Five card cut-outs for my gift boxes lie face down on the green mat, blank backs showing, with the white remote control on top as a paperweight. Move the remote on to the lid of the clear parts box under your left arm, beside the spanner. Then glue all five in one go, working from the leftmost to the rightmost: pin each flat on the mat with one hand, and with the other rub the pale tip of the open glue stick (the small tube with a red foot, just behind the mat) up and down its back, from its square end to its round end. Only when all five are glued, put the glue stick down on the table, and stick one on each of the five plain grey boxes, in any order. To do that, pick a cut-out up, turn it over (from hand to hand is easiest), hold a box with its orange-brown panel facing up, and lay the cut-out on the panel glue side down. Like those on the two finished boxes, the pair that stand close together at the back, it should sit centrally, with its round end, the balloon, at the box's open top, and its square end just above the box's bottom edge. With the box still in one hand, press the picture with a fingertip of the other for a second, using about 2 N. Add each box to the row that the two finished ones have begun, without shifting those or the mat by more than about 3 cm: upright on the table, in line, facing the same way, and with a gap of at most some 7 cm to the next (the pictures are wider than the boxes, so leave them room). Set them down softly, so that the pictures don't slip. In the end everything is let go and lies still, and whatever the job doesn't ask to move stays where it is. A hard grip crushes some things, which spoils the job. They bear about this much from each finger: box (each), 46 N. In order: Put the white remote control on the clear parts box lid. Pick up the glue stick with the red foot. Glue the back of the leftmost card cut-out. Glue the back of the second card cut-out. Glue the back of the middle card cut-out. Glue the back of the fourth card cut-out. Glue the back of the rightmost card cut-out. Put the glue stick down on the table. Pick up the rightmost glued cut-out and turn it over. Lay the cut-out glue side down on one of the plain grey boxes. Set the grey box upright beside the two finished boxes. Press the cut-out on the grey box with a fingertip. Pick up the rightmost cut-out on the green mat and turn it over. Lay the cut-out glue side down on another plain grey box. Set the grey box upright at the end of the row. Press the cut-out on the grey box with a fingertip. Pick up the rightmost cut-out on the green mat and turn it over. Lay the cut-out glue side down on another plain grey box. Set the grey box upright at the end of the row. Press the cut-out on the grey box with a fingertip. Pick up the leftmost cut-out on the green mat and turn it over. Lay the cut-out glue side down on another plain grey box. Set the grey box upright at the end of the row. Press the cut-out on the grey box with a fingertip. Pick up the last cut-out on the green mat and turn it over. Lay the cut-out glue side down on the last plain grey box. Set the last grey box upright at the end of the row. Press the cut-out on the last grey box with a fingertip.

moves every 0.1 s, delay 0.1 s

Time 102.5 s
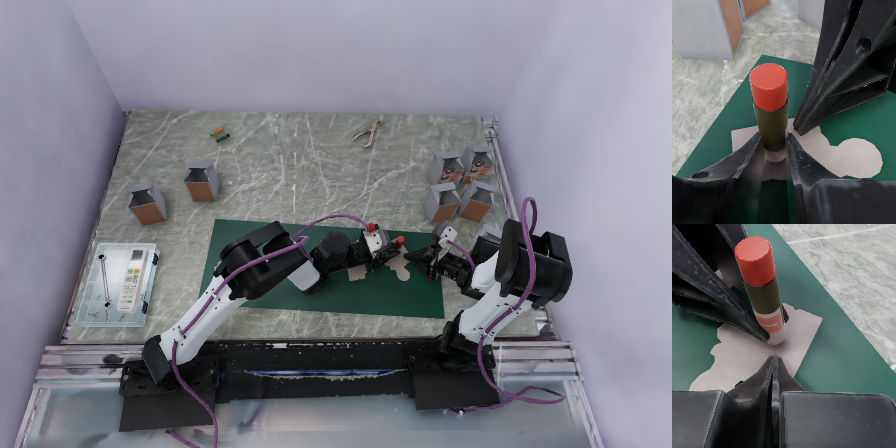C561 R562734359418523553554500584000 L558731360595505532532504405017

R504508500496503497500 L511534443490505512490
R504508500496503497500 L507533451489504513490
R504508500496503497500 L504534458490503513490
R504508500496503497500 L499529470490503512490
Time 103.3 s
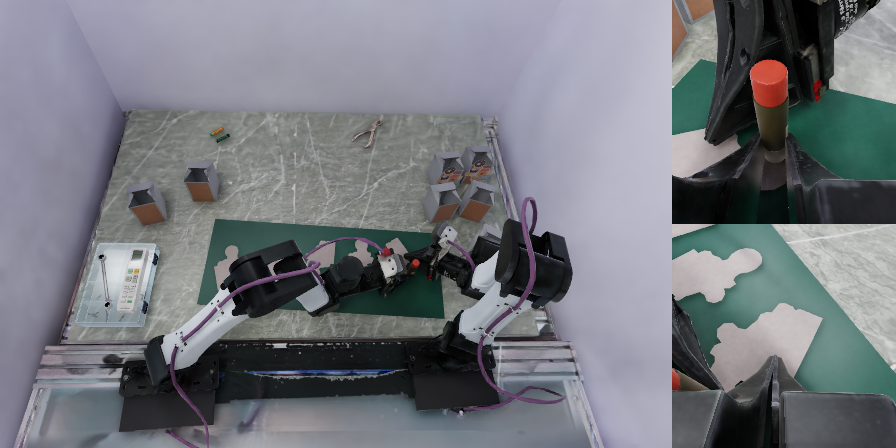C561 R562734359418523553554500584000 L565731345595507530530502405017

R504508500496503497500 L496481493497501504490
R504508500496503497500 L497484495498501502490
R504508500496503497500 L496491495498501502490
R504508500496503497500 L496497495498501502490
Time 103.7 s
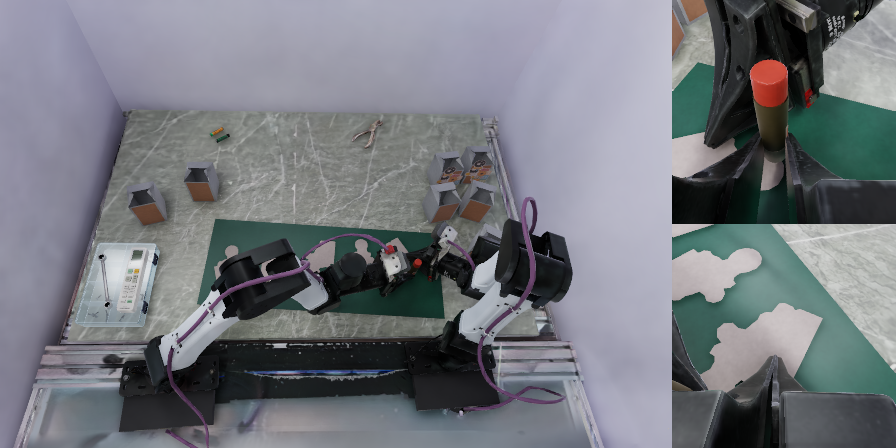C561 R562734359418523553554500584000 L565727344595510529529501404017

R504508500496503497500 L496499495498501502490
R504508500496503497500 L500500500500500500490
R504508500496503497500
R504508500496503497500
R504508500496503497500
R504508500496503497500
R504508500496503497500
R503508500496503497500
R503508500496503497500
R503508500496503497500
R504508500496503497500
R503508500496503497500
R503508500496503497500
R503494502498501498500 L492499499498498502490
R502480504500500500500 L484498499496497503490
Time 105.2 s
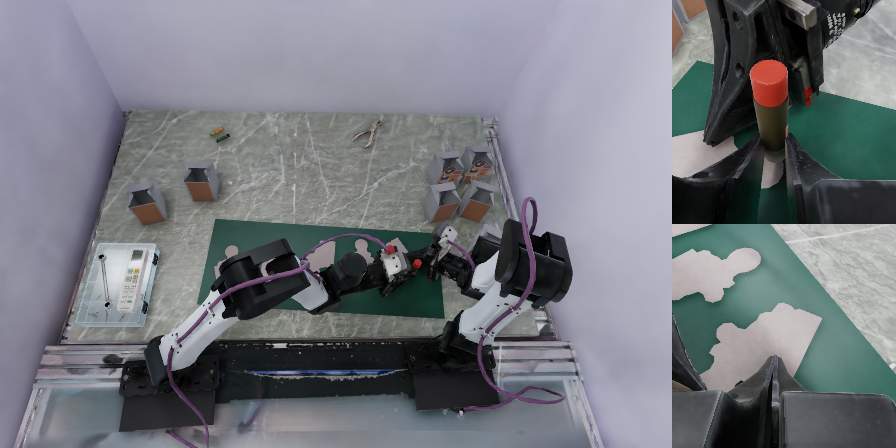C561 R562734360419523553555500584000 L565728344595511529529501404017

R514468494 L465496497491493507490
R525458484 L450490496487490510490
R521467482 L435480498483486513490
R504478477498495505500 L426479500480484514490
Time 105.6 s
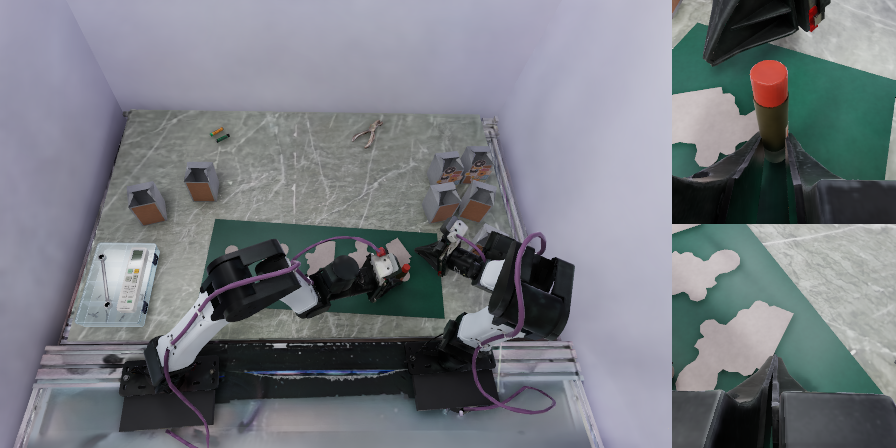C561 R569728361423527558559495580000 L555729341592521532533497406017

R492485477497493508500 L417489501477482517490
R487484484501494508500 L411501498475481521490
R489483495501498505540 L408513493473481523490
R491483502500502503540 L406519489471482525490
